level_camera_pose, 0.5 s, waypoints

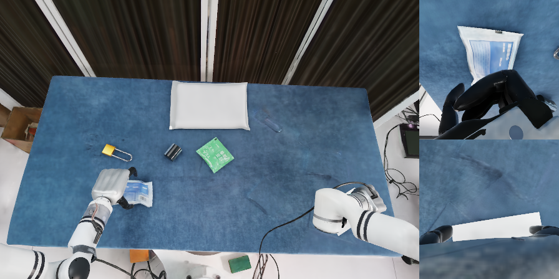R 445 846 154, -24 93 28, 93 14 33, 97, tips -23 72 138, -29 156 142, -33 83 89, -45 83 72, -61 80 64. L -211 839 178, 41 91 -3, 3 2 100, 84, tips 4 78 137, 15 149 145, 23 84 90, 37 81 75, 53 79 68. Camera 885, 3 92 38, 100 -3 0
R611712289476593528593514533097t500500500i500500500m500500500r500500500l500500500 L447710294541591497503502600084t500500500i500500500m500500500r500500500l500500500

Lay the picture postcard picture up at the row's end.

R611715289476593528593514533103 L447710294541591497503501600091t500501500
